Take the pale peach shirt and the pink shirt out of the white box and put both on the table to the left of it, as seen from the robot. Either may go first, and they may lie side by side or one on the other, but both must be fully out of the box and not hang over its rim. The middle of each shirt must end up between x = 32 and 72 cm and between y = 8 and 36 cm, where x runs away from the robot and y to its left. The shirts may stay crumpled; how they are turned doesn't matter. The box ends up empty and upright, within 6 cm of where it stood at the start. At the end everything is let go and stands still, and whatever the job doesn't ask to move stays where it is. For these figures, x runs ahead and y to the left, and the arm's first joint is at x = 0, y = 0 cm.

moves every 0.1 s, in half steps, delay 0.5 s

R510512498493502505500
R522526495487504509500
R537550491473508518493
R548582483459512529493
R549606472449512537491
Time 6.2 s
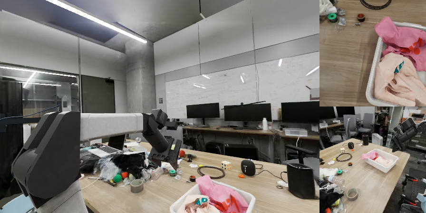C499 R506562392541568560584498445073

R542614463446510543500
R535610459447510545491
R533604458446510547500
R526596459451508547492
R520592459453508546500
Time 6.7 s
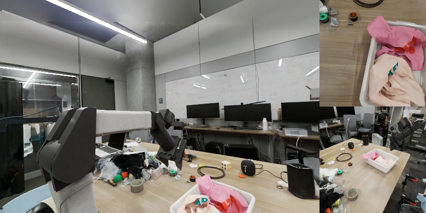C499 R514565394542574553580497440064

R506578456460506541500
R496564458467504537500
R482546463474500530500
R479532470480498524500
R476526475484498519500
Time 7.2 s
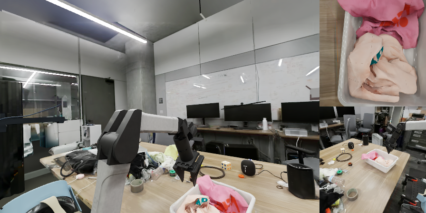C499 R528581392529592528575496433052

R477524478487498518500
R479528479488498516500
R480528481488498516500
R484526483491498514500
R488518488493500510500
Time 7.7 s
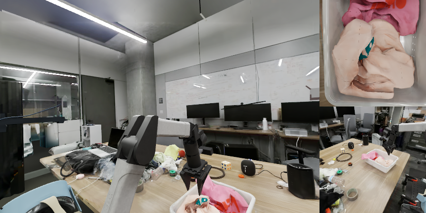C499 R532588389520597516573496431051

R495506493
R497502496
hold
hold
hold
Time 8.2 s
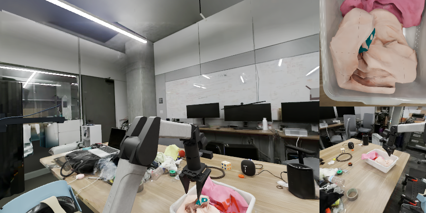C499 R530590387514598511573497432051

hold
R504530502496502505500
R505560503490506511500
R507570503488506512500
R508572506491506509500
R511556510496508503500
R514544513501508498500
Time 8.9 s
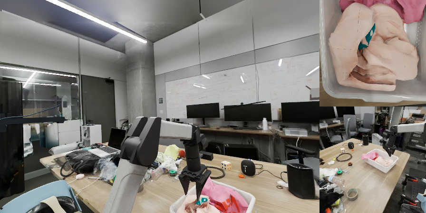C499 R529591387512599510573498432051

R515534514502506496500
R514536513503506495500
R513536511504506495500
R513534511505506494500
R511536510504504495500
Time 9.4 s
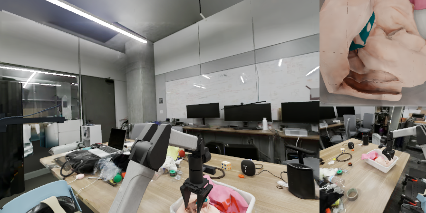C499 R528604386502600500573499432051

R511530510504504495500
R510530511504504495500
R508528511504504495500
R508530511504504495500
R508530511504504495500
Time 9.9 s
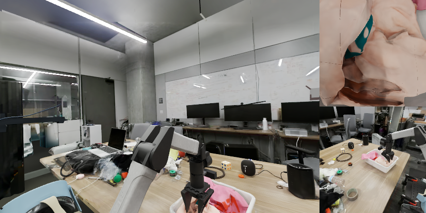C499 R529609386502600500572499431051

R509526509504504495500
R509522509504504495500
R508520511504504495460
R508520511504504495460
R508520511504504495461
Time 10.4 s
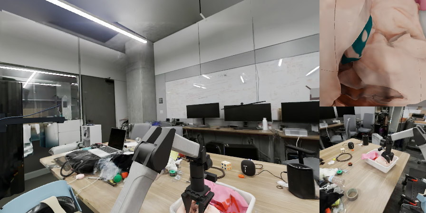C499 R529612386502600500572499431051

R510520507503504495481
R506514501500504496485
R506508501500504496485
R505504503500504496485
R507504503
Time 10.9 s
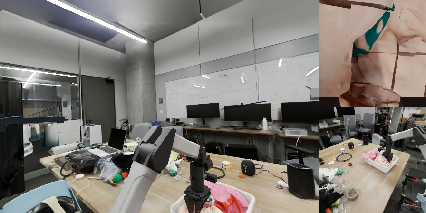C499 R529613387502600502572500431017

R507502503
R508502502
R506502501
R506500501
R506500501
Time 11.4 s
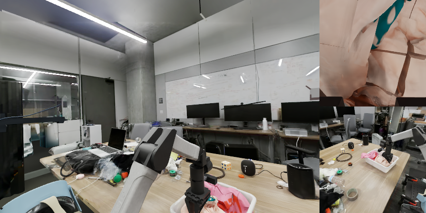C499 R529615387502600502572500430015

R506500501
R504500500
R504500500
hold
hold
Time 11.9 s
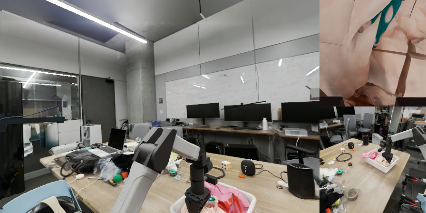C499 R529615387502600502571500429015

R500482500
R500466500
R499430502501498498490
R497396501504498495490
R492360503508496493490
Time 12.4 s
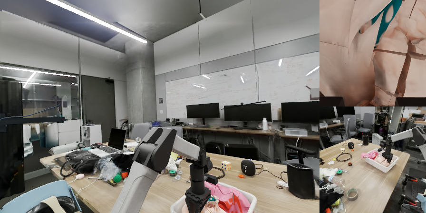C499 R530615387504600502571499429015

R480334499513494491490
R473308500521492484490
R468292498528490478490
R461290497529488476490
R454298498529486476489
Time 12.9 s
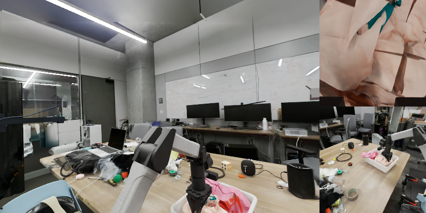C499 R532611389507600503571497429015

R448314497527484480492
R444328493526482484492
R446354487521484488492
R448378484517484493492
R447414481510484498492
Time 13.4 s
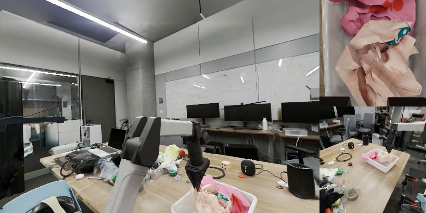C499 R535583392523596518570496429008

R446440478505484503492
R444452478502486505492
R446454478502486505492
R446454478502486505492
R447452481505486504492
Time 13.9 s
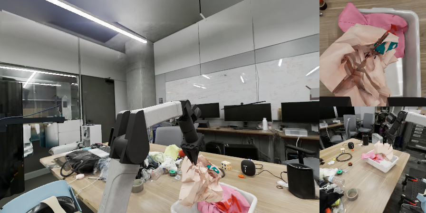C499 R535560395537587532571496430008

R453454482505488504492
R465464485505490504492
R478484490500494504492
R487506494497498505492
R495518497495500506492
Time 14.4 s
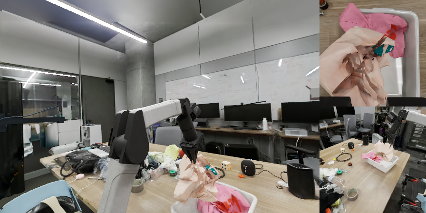C499 R533559394536588532573496431008

R498518499496500505492
R501516503
R503516504
R504516502
R504514502
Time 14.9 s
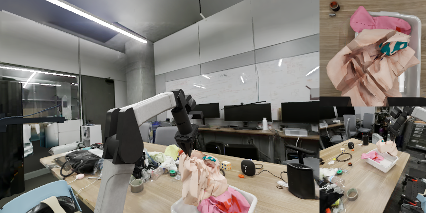C499 R528551392535586537576498435008

R505512503
R505506504
R505506503
R505506503
R505506503
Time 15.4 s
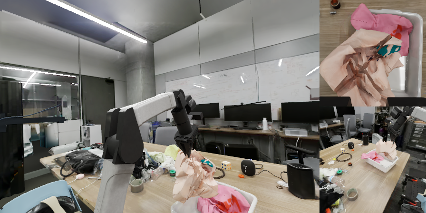C499 R528552392533587537576498435008

R505504503
R504502502
R504500502
R504498502
R504496502
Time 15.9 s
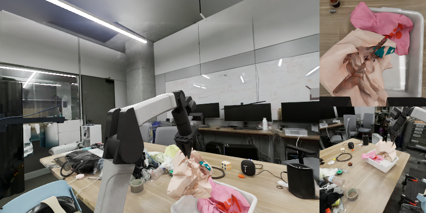C499 R528553392533587536576498435008

R504496502
R503496504
R503496504
R503496504
R504496502
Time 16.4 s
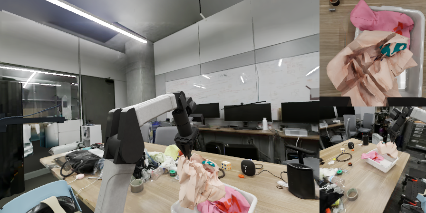C499 R528553392532588536576498435008

R504496502
R504498502
R504498502
hold
hold
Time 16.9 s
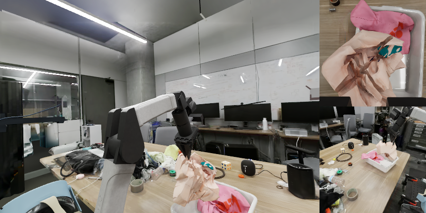C499 R527553392532588536576498435008

hold
hold
hold
hold
hold
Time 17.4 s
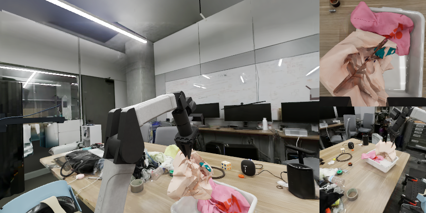C499 R528553392533587536576498435008

hold
hold
hold
hold
hold
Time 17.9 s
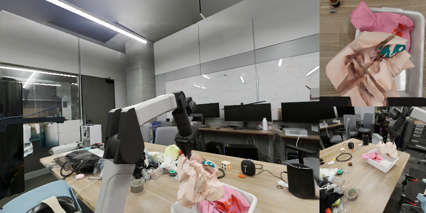C499 R528553392533587536576498435008

hold
hold
hold
hold
hold
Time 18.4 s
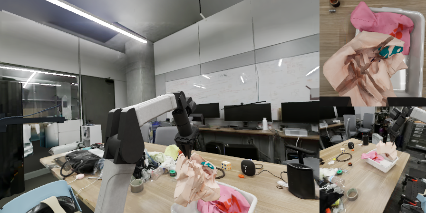C499 R528553392533587536576498435008

hold
hold
hold
hold
hold
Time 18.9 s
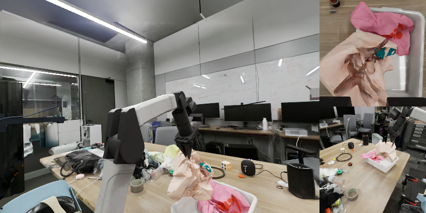C499 R528553392533587536576498435008

hold
hold
hold
hold
hold
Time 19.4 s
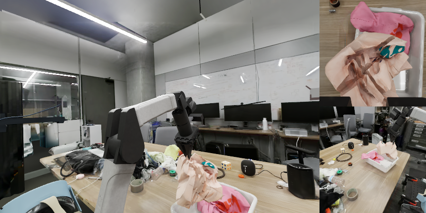C499 R528553392533587536576498435008

hold
hold
hold
hold
hold
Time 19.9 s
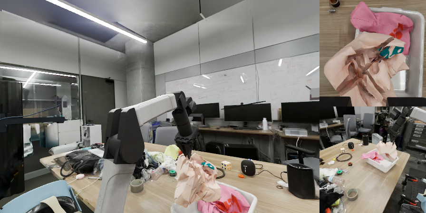C499 R528553392533587536576498435008

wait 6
R476498517503494499492
R451498536503488499492
R412496567506476496492
R380496587506470496492
R364494592509468495492
R361484591513468495492
R367482587513470495492
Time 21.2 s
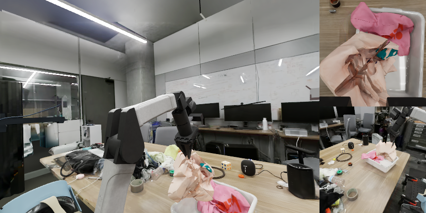C499 R527553393533587537577498436008

R372482585513472495492
R377494585511474496492
R381508591510474498492
R394554578496478503492
R403592562487480505492
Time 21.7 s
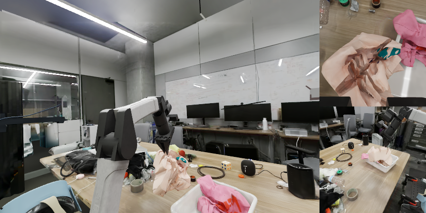C499 R502554413524585546590498457008

R432622530475488506492
R454644504468494507492
R471656482463500507492
R480660477463502509492
R478650472463504507492
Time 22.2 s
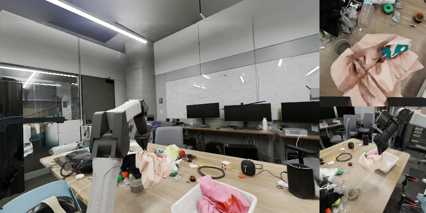C499 R475556429513583554598498479008

R475642470465502508492
R467628462467502509492
R467628453464502509492
R470620448463502509492
R469598449467502509492
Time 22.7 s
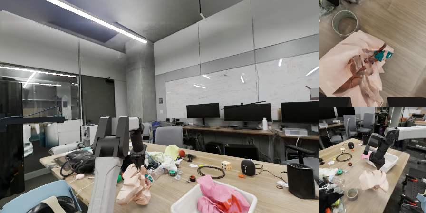C499 R468583429508593535599497484008

R468578456473502509492
R469576454474500508492
R472574457474500508492
R472572457476500508492
R473572460476500508540
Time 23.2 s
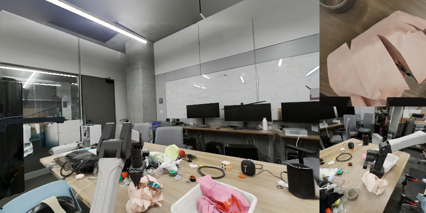C499 R465602425507598519599496483008

R473572460476500508540
R472570462477500507538
R475550470483500507517
R484518483492502507500
R492496498
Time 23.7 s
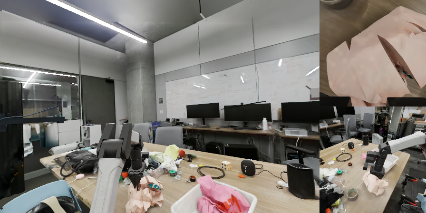C499 R465604424507598517599496483010

R496494500
R498494499
R501494498
R501494498
R504494497
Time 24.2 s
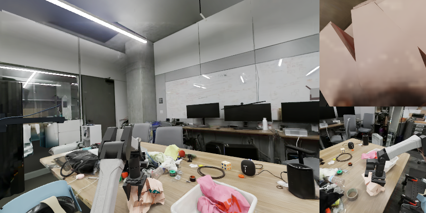C499 R461614419505600507599496484052

R501494498
R501494498
R501494498
R501494498
R501494498
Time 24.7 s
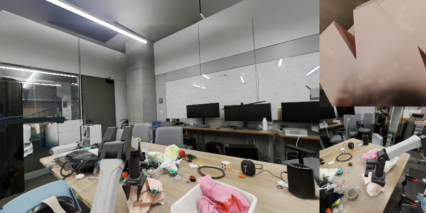C499 R460614419503600507599498483052

R501494498
R501494498
R501494498
R501494498
R501494498
R501496498
R501496498
R501496498
R501496498
R501498498
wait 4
R501478498
R501458498
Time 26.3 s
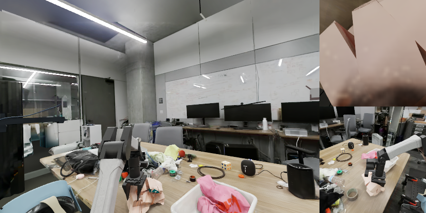C499 R460613419503600507599498483052

R504422500
R507392508
R538384509512506497500
R567390499518512495500
R607428485519518493500
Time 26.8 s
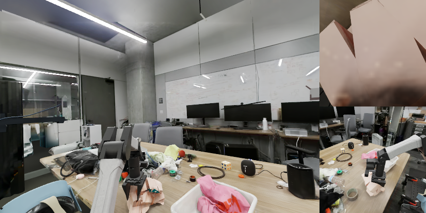C499 R460613418503600506599498483052

R635460487521522493500
R647488489523524489500
R650502501528522487500
R651506518535520483500
R656500526538520481500
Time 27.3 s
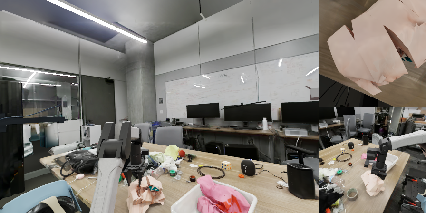C499 R465595419504599512598499479052

R662500532540520477500
R667502532541520475500
R669510532539520474500
R671514532536520475500
R674522535535520474500
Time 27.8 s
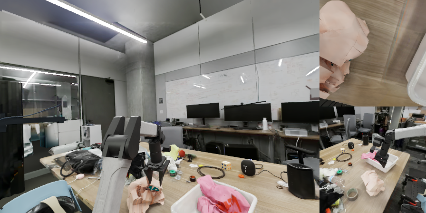C499 R493591412511597521591499459052

R674538535530520475500
R666558538524520478500
R659564539521518479500
R634546540520514481500
R612528539519510480500
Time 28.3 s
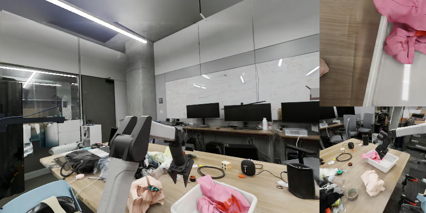C499 R524591411527590535581498442052

R578512536515504483500
R554508535513502486500
R537510529509500491500
R531514524505500494500
R528516520505500494500
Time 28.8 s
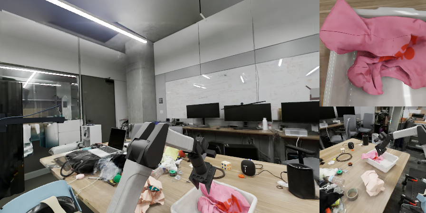C499 R550600412540583539571498430052

R528518520505500494500
R522520515
R515514510
R509504504
R508494502
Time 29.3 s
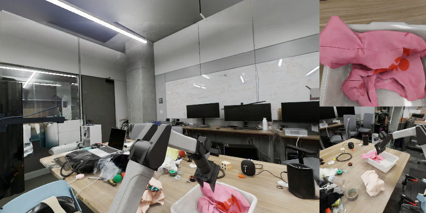C499 R555599414544579542570498429052

R504492500
R501496498
hold
R496500498
R496500498
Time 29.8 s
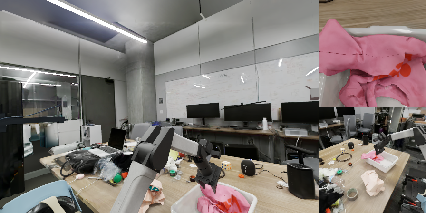C499 R558602416546578543570498429052

R496500498
R496500498
R496500498
R496500498
R496500498
R496500498
hold
R496500498
hold
R496500498
R514522509
R531544519502500496500
R535550524
R546568529504502495500
R550570531504502495500
R548550530508502493500
R544542528508502493500
R539534525508502493500
